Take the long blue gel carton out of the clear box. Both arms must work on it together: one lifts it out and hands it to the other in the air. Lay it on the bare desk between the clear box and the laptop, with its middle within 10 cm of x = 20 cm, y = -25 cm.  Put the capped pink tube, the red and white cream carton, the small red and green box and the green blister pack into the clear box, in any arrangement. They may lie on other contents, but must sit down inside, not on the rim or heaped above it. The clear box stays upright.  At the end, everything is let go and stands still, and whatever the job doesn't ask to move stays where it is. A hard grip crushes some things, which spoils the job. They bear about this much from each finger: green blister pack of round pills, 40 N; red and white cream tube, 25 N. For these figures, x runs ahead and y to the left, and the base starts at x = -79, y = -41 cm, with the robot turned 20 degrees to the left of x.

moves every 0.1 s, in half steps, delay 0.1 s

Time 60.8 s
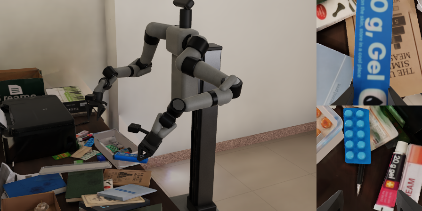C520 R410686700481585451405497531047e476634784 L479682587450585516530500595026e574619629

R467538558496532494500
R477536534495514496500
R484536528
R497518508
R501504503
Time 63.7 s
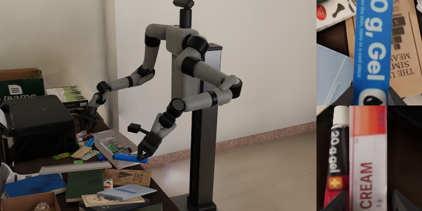C520 R398707706474584452413501549038e480642774 L478682587450585516530500595026e574619628

R499498496501498503494
R501500496501498503494
R501498496502500501494
R501498496502500501494
R501500496500500500495
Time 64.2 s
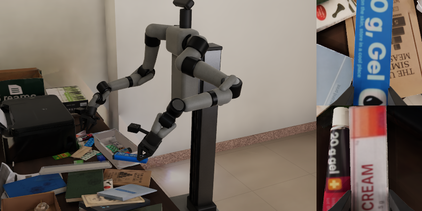C520 R398707706473584452413500549031e480642774 L478682587450585516531500595026e574619628

R501500496500500500495
R501498498500500500507
hold
hold
hold
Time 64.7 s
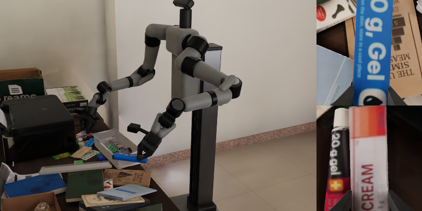C520 R398707705473584452413500549030e480642774 L478682587450585516531500595026e574619628

R499480502
R497462501
R507428505
R516406510
R535400491501484504500
R555414477500470506500
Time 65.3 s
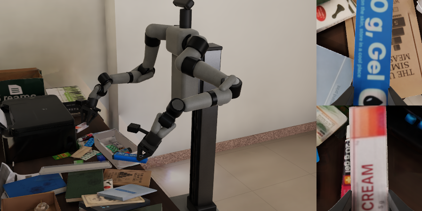C520 R400692705473584452412498548030e479640778 L478682587450585516531500595026e574619628

R564446457500456511500
R562474445502448513500
R556494437502444513500
R547494438501446515500
R543494437500446517500
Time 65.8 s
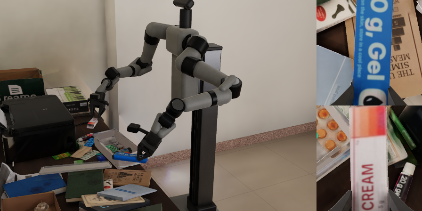C520 R417683690487581443401489508030e475632785 L478682587450585516531500595026e574619628

R548498436500446517500
R548500434502446518500
R550498429500444517500
R545500427500452513500
R537508437500462511500
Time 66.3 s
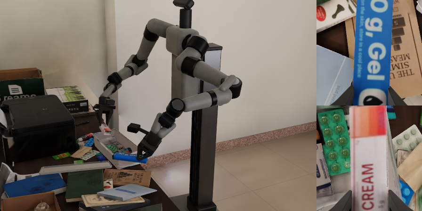C520 R431684673504581441411476461030e469627781 L478682587450585516531500595026e574619628

R525516454500480506500
R516520467499494502500
R505514487
R503506497
hold
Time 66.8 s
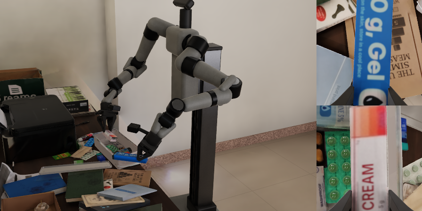C520 R435688664508581442417473451030e468629773 L478682587450585516531500595026e574619628

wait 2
R496520501
R492540499499498497500
R496532501
R491522497
R486516491
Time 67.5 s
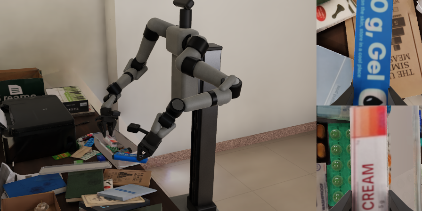C520 R435695665510581443418475449030e469630771 L478682587450585516531500595026e574619628

R486520493
R492516499
R494510498
R491508495
R491512497
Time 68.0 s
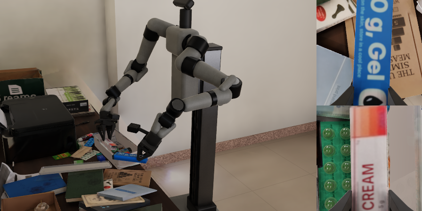C520 R434699663510581442418474449030e469632768 L478682587450585516531500595026e574619628

R492512499
R492510497
R491510497
R492506497
R494500498499502502514
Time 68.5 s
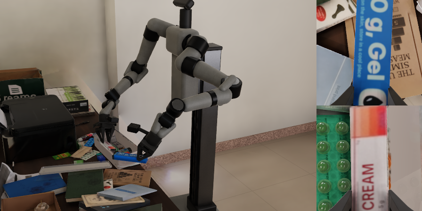C520 R433703663510581442418474449030e470633766 L478682587450585516531500595026e574619628

R494498500499502502510
R496498501500502500505
R497498501
R497496501
R497498501
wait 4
R505474504
R510450508
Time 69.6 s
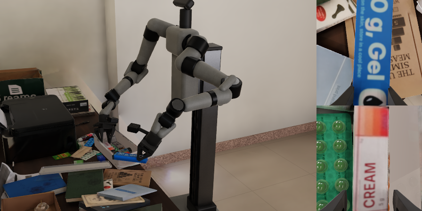C520 R432702663509581442418473450040e470633767 L478682587450585516531500595026e574619628

R512416521499508497500
R512404538502516494500
R487436561503536491500
R464474572503552486500
R449506578502560482500
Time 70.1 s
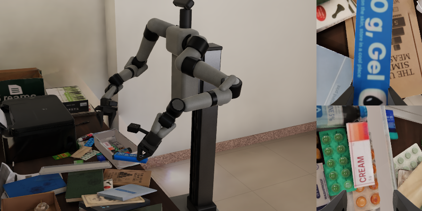C520 R431683669501580440408476467040e470630777 L478682587450585516531500595026e574619628

R454518577502560482500
R457516568500558481500
R457514563498558482500
R451520567500560483500
R455522563498558480500
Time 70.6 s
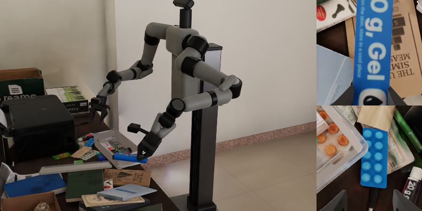C520 R416687690481582447403491521040e478636781 L478682587450585516531500595026e574619628

R459530556497546484500
R461536552498534489500
R480542540501518492500
R488536528501506496500
R495516507
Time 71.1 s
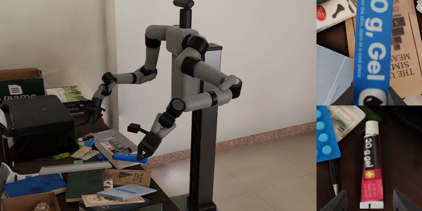C520 R406695703473584454414500550040e483642778 L478682587450585516531500595026e574619628

R497504503
R499498497
R499498497
R499496496
R501496496
hold
R494516487
R489536477497500501500
R488540473
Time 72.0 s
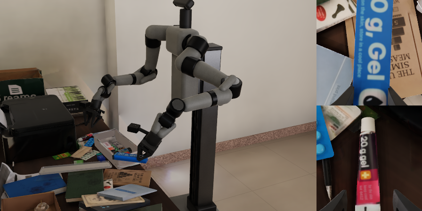C520 R405699704473584453414500551040e483643777 L478682587450585516531500595026e574619628

R491528471
R490520475
R490506486
R492504487
R492508487
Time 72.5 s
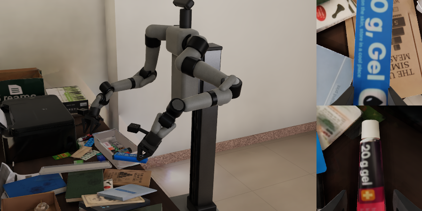C520 R403706699473584452414502551040e482644771 L478682587450585516531500595026e574619628

R494510487
R496508488
R494506487
R492506487
R493506489
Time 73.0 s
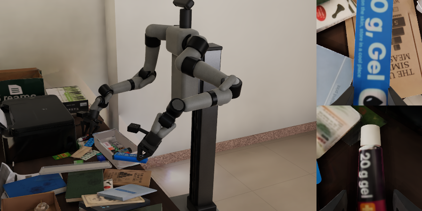C520 R402710698473584452414501551040e482644769 L478682587450585516531500595026e574619628

R494500492499498502495
R498496495501498503495
R499496497502500501492
R499496496502500501492
R499494496501498503492
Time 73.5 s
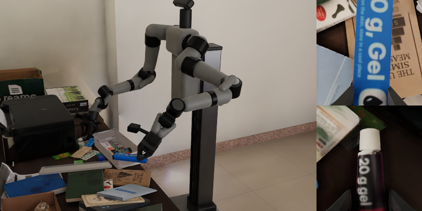C520 R401710697473583452414501551031e481644767 L478682587450585516531500595026e574619628

R499496497501498503492
R498496499502500501492
R500498500500500500495
R498498499500500500495
R500498500500500500506
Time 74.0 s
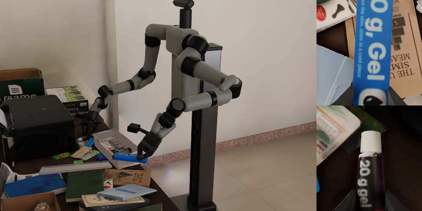C520 R401710696472583452414501551025e481644768 L478682587450585516531500595026e574619628

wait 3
R506478502
R511456504
R518420504
R527404507499498497500
R548412485499478491500
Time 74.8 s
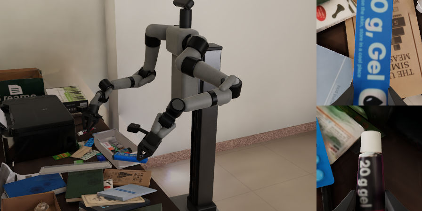C520 R403698697472583453414500551025e480642771 L478682587450585516531500595026e574619628

R563428465501458485500
R561450452502448484500
R551468452501448485500
R549484445499448485500
R551494446500448483500
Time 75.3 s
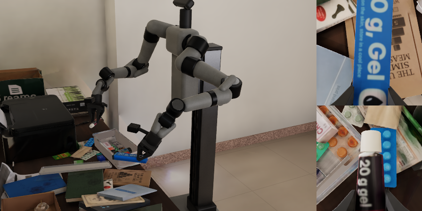C520 R418686686502585448402511515025e470631776 L478682587450585516531500595026e574619628

R548494443499448485500
R547488434496446486500
R550488431497446484500
R554492432499446485500
R554498436498454487500
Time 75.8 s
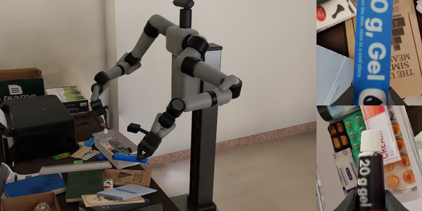C520 R432687672538582458409527470025e461622765 L478682587450585516531500595026e574619628

R555506441498464489500
R543516462498480493500
R536518477499492497500
R518510491
R511506498
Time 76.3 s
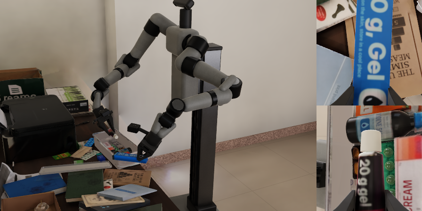C520 R442690663551579467419532451025e460621753 L478682587450585516531500595026e574619628

hold
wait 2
R511518500
R520536498498502499500
R526542499
R521540505
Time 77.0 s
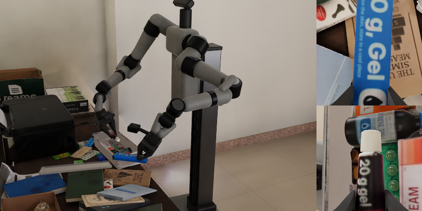C520 R444695662551579466418531451025e461623753 L478682587450585516531500595026e574619628

R511528504
R507512498
R507510498
R507512498
R508516501
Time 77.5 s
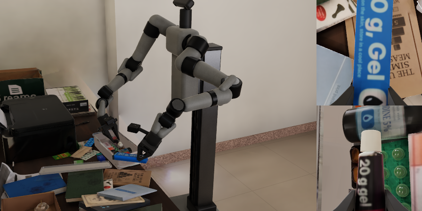C520 R447700663551579466419532451025e463626753 L478682587450585516531500595026e574619628

R508514501
R506512500
R506512500
R504510499
R503504499500500500514
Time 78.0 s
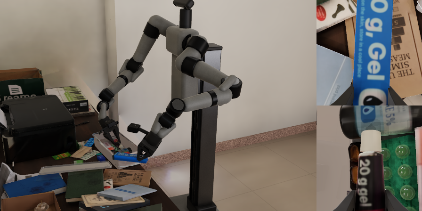C520 R448704664551579466419532451025e464627753 L478682587450585516531500595026e574619628

R501498498500502500510
R501496496498500499506
hold
hold
R501496498
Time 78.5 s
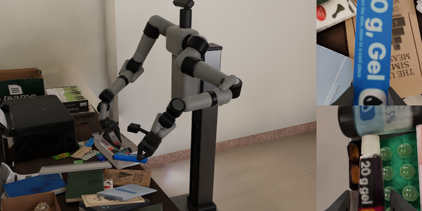C520 R448705664551579466418532452035e464627753 L478682587450585516531500595026e574619628

hold
hold
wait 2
R495478496 L491498520500506500500
R490456492 L482498538499514502500
R476420489 L468500572500524500500
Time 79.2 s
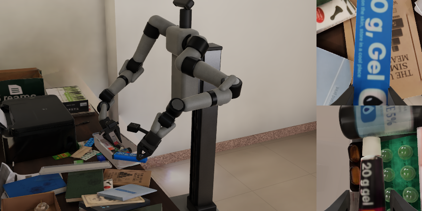C520 R448703663551579466419532451035e464627754 L477682589450585517533500595026e574619628

R463396489499502504500 L459500585498532499500
R452392511485502514510 L451498602500538500500e481494487
R446396534472502520510 L446492598497538503500e472490482
R444432556469504521515 L443486601499538504500
R456460559470504519510 L443488599499538504500
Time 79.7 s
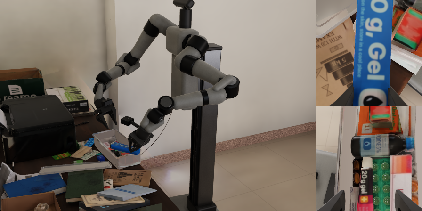C520 R440677662545577454417516446046e460621763 L468684613458585532557498582026e570617625

R477484547479504512509 L442484592496538505500
R485490537485504507505 L438480590494538506500
R490488516492502504500 L441476577494532506500
R495492507 L442472567497528508500
R497498503 L457478549500520506500
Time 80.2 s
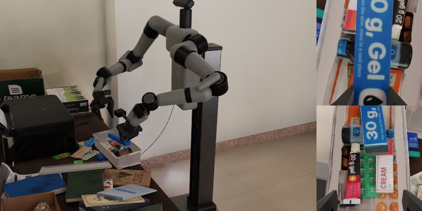C520 R435673671537573442415501447057e463621777 L457685637469585542580499560026e557613619

R496498501 L470488536501512504500
R497498501 L485494514
R497496503 L494494504
R497498501 L499496497
hold
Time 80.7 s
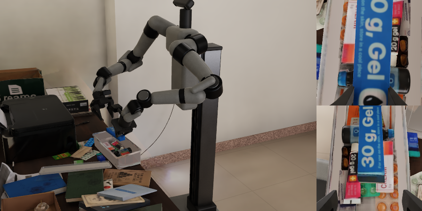C520 R435673671537572442415501447057e463622777 L452683644471584545585501553026e553616620

L498496499
R497496501 L498496499
hold
L499496497
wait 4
R507516487
R513532475497500501500
R519538469
R530538470
R526530475
R514516484
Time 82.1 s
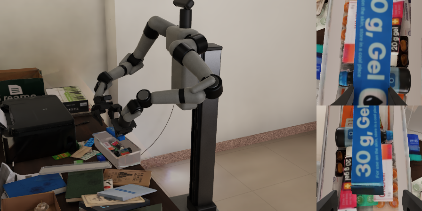C520 R436679667536572441415500448057e464625773 L452683644471584545585501553026e553616620

R515514486
R515516486
R518518485
R517516487
R515516486
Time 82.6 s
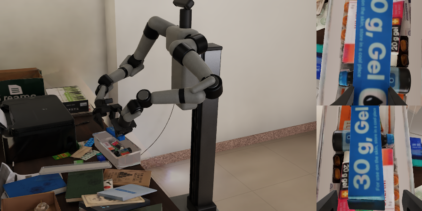C520 R438682664536572441415500448057e465626771 L452683644471584545585501553026e553616620

R517516487
R517514487
R513510492500496500495
R510506495500498500495
R510504497500498500491
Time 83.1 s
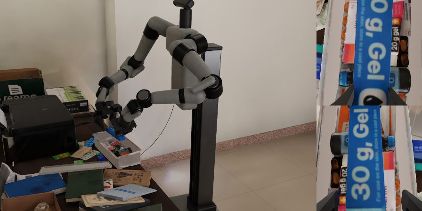C520 R439684662536572441415500448054e465627769 L452683644471584545585501553026e552616620

R510504497500498500491
R510504497500498500491
R510504497500498500491
R510502497500498500491
R505500498500498500491
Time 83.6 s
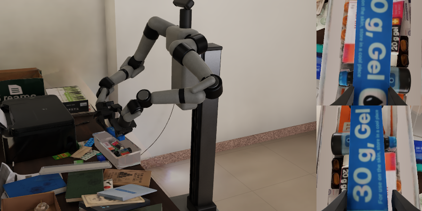C520 R439684662537572441415500448036e465627769 L452683644471585545585501553026e552616620

R501498498500498500491
R501498498500500500491
R501498498499500502495
R500498500500500500495
R499500502500500500495
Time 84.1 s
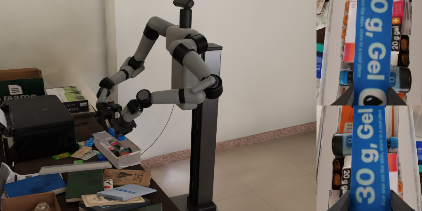C520 R440685662537572441415500447032e465628769 L452683643471585544584501553026e552616620

R500498500500500500505
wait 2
L500500500501500498522
L500500500501500498522
L498500499500500500515
hold
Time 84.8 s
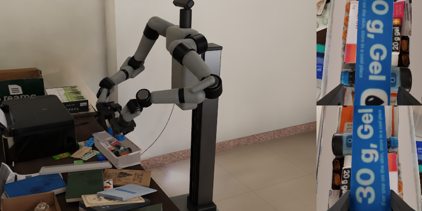C520 R440685662537572441415500447032e465628769 L451682643471585545585501553047e552615620

hold
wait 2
L508480490
L514462479
R491500525500502500500 L519440469
R483498547500504500500 L526434469
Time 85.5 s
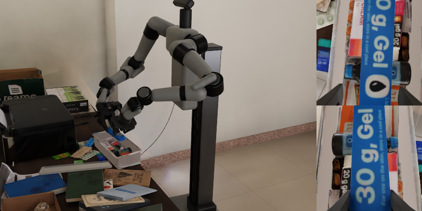C520 R440685662537572441415500447032e465627770 L452677640470584545584501554048e554611618

R469500589502510501500 L526452480
R452498612502514501500 L521472488e502424482
R446498629504514501500 L516494502e496448488
R448500634504514501500 L508500501
R450498633502514501500
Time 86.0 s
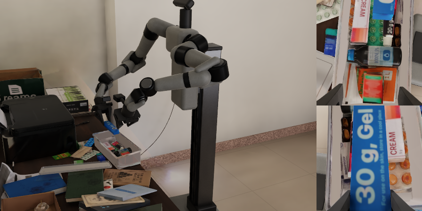C520 R432685685532573440411501454032e468622786 L457668635471585545584500554048e556597614

R450498635502516501500
R450500635504516501500
R452500634504514501500
R450508633502514501500
R450520633502514501500
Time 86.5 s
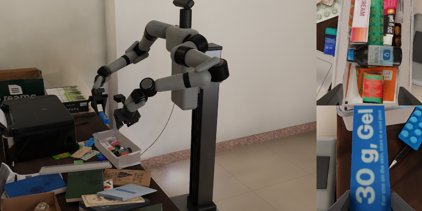C520 R420684717524574437406500465032e472614802 L457668635471585545584500554048e556597614

R462564605503510499500 L499496502e495484496
R480594569 Le495484496
R496596522
R504576495 L497494497
R496542488 L499496497
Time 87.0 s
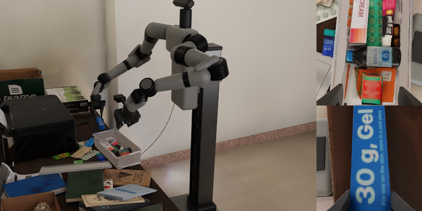C520 R413703739521576438404502471032e475619801 L457669635472585545585500553048e555595614

R491520490
R492510497
R494508500
R493500502
R493498502
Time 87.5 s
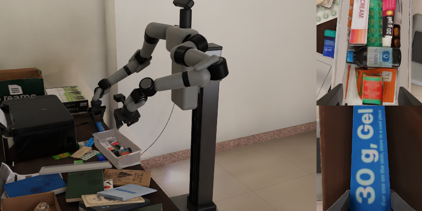C520 R413709737521575437405501470032e475625796 L457668636472585545585500553048e555595613

R495498502501502503514
R495498502501502503514
R495496502501502503510
R497498503
R497498501
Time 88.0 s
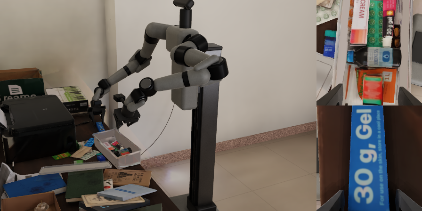C520 R413709736520575436404500470045e475625796 L457668636471585545585500553048e555595613

hold
hold
hold
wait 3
R500478500
R499456502
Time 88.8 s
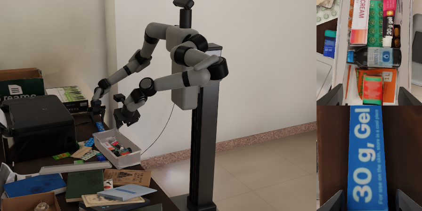C520 R413708737519575437404500471045e475623797 L457668636471585545585500553048e555595613

R497422508
R495402513
R493404521
R489414524
R493436519
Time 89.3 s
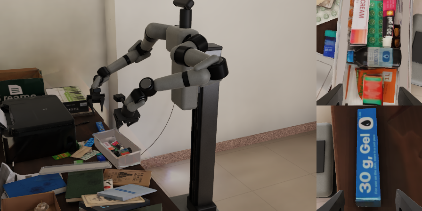C520 R412690739519575437404500471045e476612806 L457668636471585545585500553048e555595613

R493452513
R494472504
R493484502
R496490499
R495490496
